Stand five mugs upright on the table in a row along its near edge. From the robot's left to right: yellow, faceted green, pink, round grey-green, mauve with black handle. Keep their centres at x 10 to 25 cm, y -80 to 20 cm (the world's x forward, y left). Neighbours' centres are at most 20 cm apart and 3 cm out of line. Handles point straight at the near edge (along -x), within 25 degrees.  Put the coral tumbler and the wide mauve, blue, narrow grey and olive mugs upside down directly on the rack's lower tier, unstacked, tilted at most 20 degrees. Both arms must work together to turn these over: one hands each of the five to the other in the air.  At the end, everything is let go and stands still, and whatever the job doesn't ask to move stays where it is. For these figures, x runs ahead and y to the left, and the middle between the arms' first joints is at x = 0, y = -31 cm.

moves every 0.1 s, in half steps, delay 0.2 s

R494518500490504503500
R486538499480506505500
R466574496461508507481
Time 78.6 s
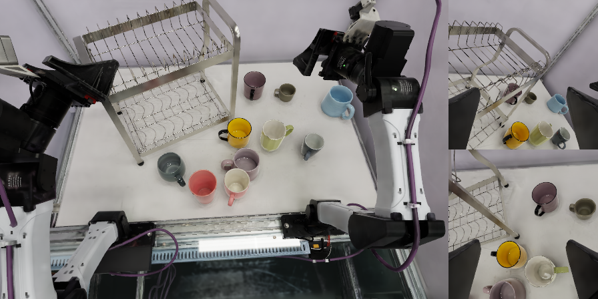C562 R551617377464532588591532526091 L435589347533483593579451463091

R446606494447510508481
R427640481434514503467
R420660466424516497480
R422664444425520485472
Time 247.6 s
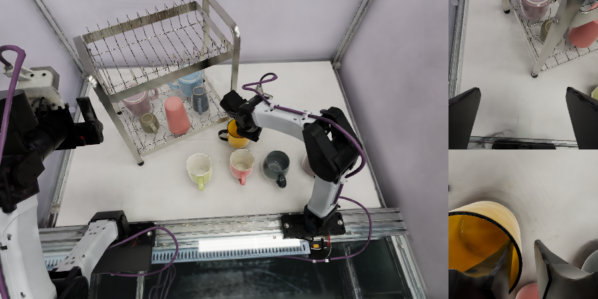C562 R521701373527583548589497455015 L412625334490555583599502511090

R496504502498496502495
R496504502498496502495
R498504500
R500504496496498502495
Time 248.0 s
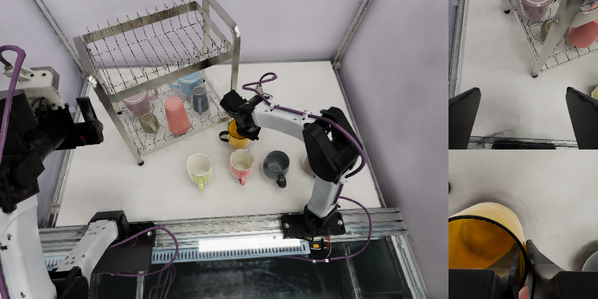C562 R521701373527583548590497456007 L412625334490555583599502511090

R502494494496500500495
R505484492
R505462490494500498495
R505442490
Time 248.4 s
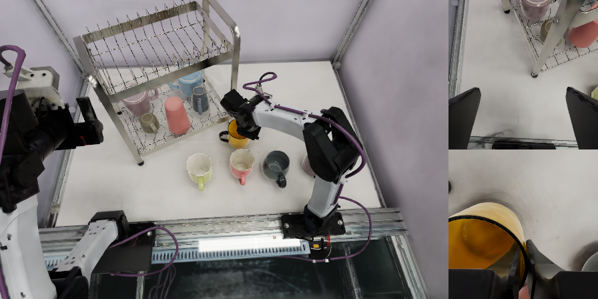C562 R521701373526584548590497457007 L412625334490555583599502511090

R500428496
R494422504504502504495
R489432509508502507495
R487444511509502509495
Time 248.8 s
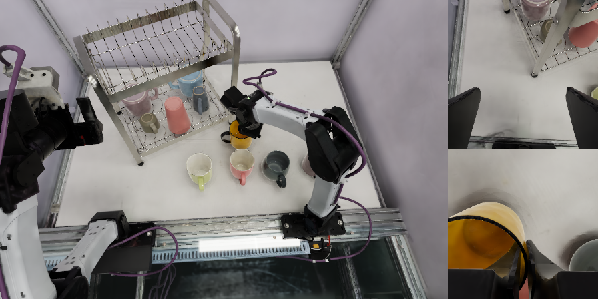C562 R522697372528585544590492458007 L412625334490555583599502511090

R489452511511502509495
R487456511511502509495
R487456511511502509495
R487456511511502509495
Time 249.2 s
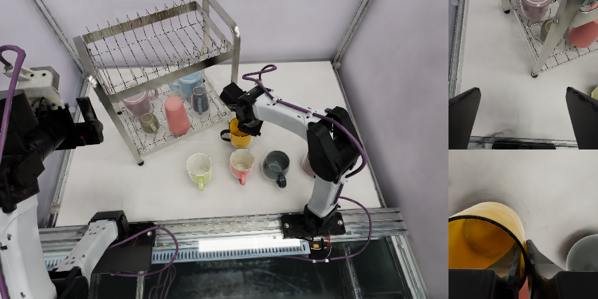C562 R522695372529585544590491458007 L412625334490555583599502511090

R487456511511502511495
R487456513511502511495
R487460511511502509495
R489466509509502509495
R496480504506502504495
R498496500
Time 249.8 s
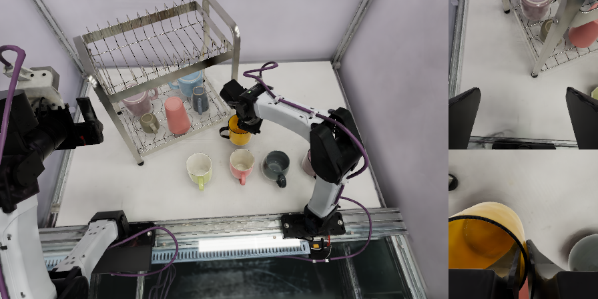C562 R521691373526585546590495458007 L412625334490555583599502511090

R500506498
R500506500
R500506500
R500506502
